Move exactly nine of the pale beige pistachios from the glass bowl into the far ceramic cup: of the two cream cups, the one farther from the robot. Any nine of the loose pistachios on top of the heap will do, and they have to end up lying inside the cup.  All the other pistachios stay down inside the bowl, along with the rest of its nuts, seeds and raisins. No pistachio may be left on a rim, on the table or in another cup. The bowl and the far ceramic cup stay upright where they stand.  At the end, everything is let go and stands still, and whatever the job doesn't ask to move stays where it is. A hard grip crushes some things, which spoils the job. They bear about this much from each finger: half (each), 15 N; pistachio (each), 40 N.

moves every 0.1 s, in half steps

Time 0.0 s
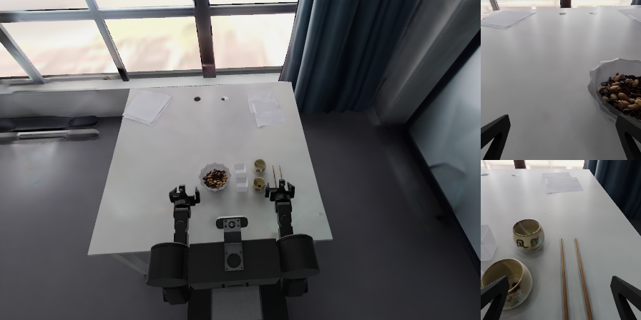C556 R549801415497535594600499504099e565801296 L430801407494535594600503506099e427801286

R478502502496496498500 L492500493
R458506505492494497500 L483502487
R437504511490488495495 L477498482
R427500515488486495495 L472502476
R427500515484484495492 L476502476
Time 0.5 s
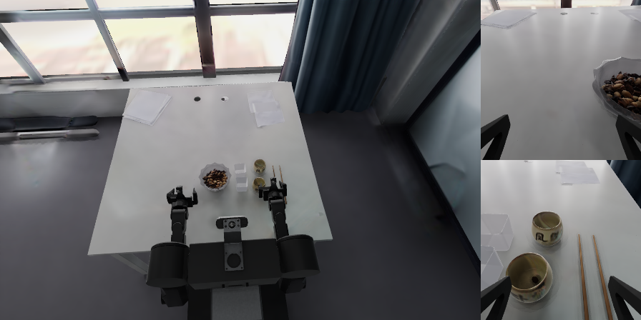C556 R537802416490544589599496513093e563801301 L426801405494535594600503506100e425800284

R427504515482482495492 L478502478
R429504517482480493492 L483498485
R429506517481480491492 L491500489
R427506517481480491492 L496500494
R425504517479478490492 L496500496
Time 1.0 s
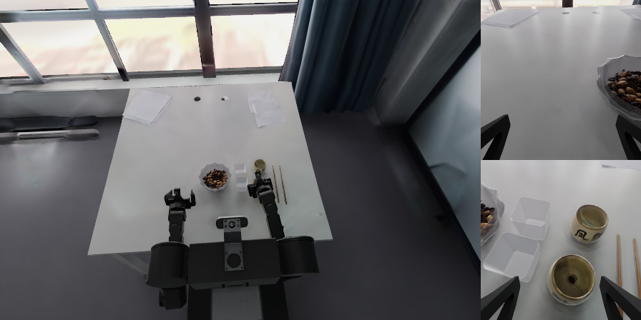C556 R520804418479561577594491532076e560801314 L424801403494535594600503506100e424800282

R427506515478478492492 L496500494
R427504517478478492492 L496502494
R427508515477478492492 L496502496
R425506517478478492492
R427508517479478490492
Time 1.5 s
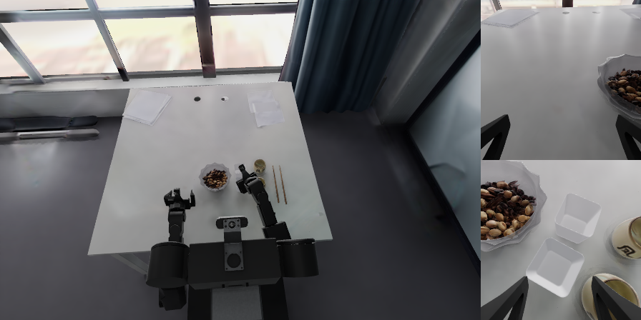C556 R502805421471576558585492552060e554797330 L424801403494535594600503506100e423800281

R425510515477478492492e478472577
R427508515478480492492e478468577
R433510515481480489492
R455510509486490495492
R455508507490492497492
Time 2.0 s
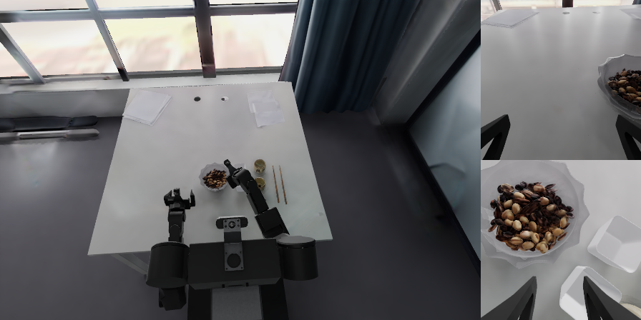C556 R488806423469585542576496565043e549791345 L424801403494534594600503506100e423800281

R458510505488490495492e491476541
R451504508488490495492e490468551
R477500510496494494492
R484508505494498496492
R480510501492498497492
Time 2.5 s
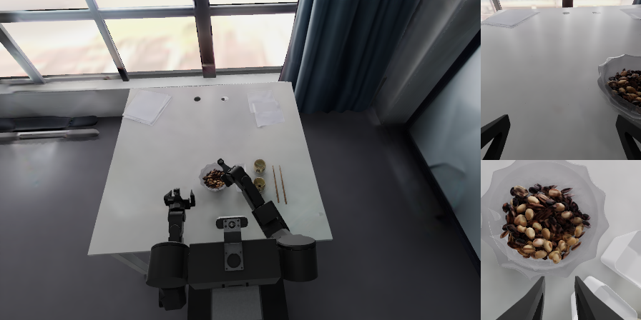C556 R481807424469589534572498570027e547787352 L424801403494534594600503506100e423800281

R472504504494496498493e498478530
R474498504e504476532
R489502507500496494500
R497508508496498496500
R495508508494498496500
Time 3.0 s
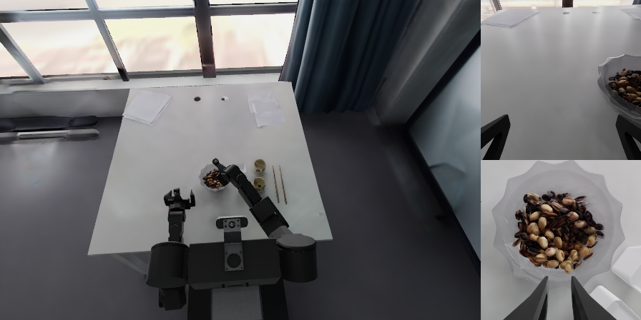C556 R475808425469590531569499572021e546784356 L424801403494534594600503506100e423800281

R489502507e504478526
R490500503e507482521
R504502504
R512506507
R510504507
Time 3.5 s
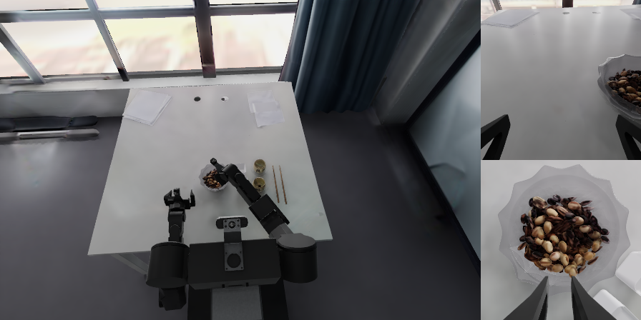C556 R473807424468590530568500573021e546782359 L424801403494534594600503506100e423800281

R508504505
R508502505
R506502504
R504500504
hold
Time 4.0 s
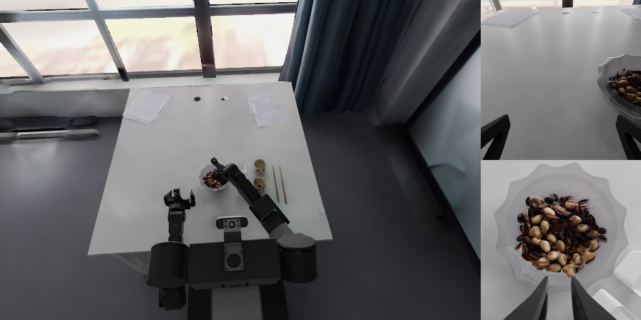C556 R474808425469590530569500573021e546781360 L424801403494534594600503506100e423800281

hold
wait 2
R488508501496490496500
R474514500493478491500
R470516502491474487500
R470518500491474487500e485452547
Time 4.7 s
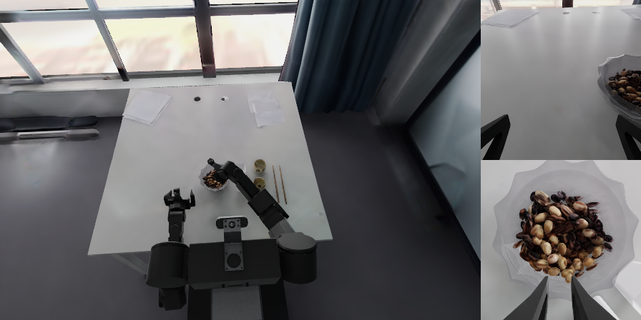C556 R471810426471593521557499582021e545776365 L424801403494534594600503506100e423800281

R468522498489474489500e483450545
R484524503493478485500
R488522501493486491500
R480520493494490498500
R480514495e491482513
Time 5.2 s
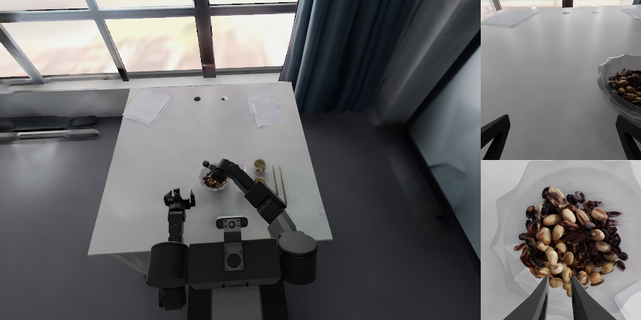C556 R468815426476596512545500589021e542768372 L424801403494534594600503506100e423800281

R484514495e495482514
R492512499502496496500
R498516500
R496514500498498500500
R494506498
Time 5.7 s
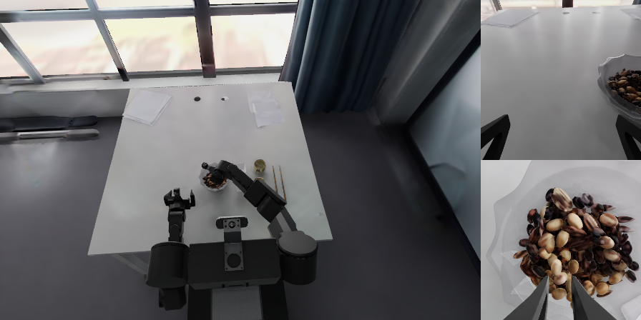C556 R467819427477597512544500590021e541766374 L424801403494534594600503506100e423800281

R492500497
R490496497e498492506
R488496497e498492506
R494496500
R496498498
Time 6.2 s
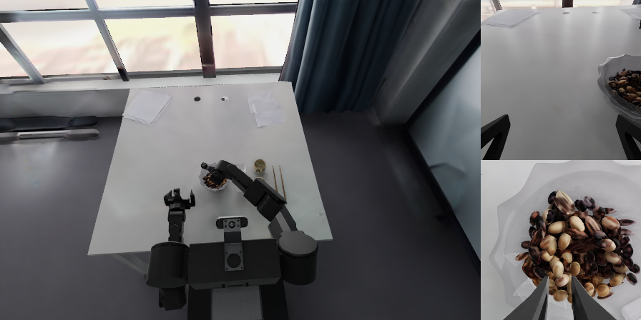C556 R466818426476596512543500590021e540765374 L424801403494534594600503506100e423800281

R496500498
R496500498
R496500498
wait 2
R494510500
R490520499
R490524497
R488522497
R492514497
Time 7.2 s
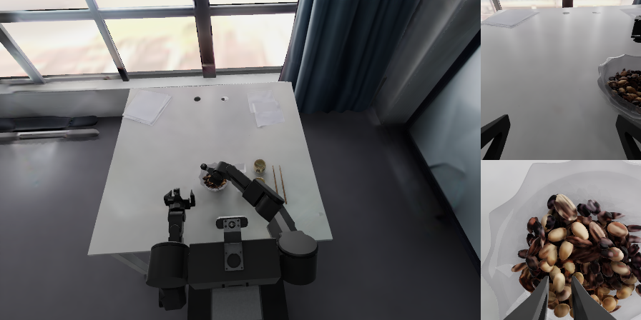C556 R464822427475596511544501590021e538765374 L424801403494534594600503506100e423800281

R496506498
R498502500500498498495
R496500500500498498495
R498500500500500498492
R498502498500498498493
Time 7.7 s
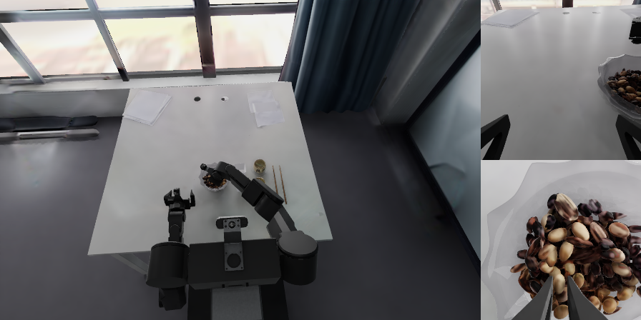C556 R464823427476596511544500590012e538764375 L424801403494534594600503506100e423800281

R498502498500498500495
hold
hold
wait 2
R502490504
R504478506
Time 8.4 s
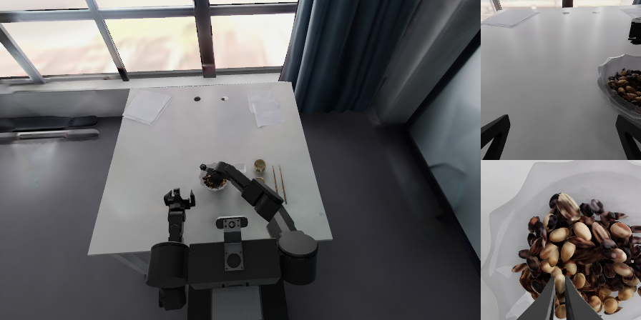C556 R465822427477597511543500590009e538764375 L424801403494534594600503506100e423800281

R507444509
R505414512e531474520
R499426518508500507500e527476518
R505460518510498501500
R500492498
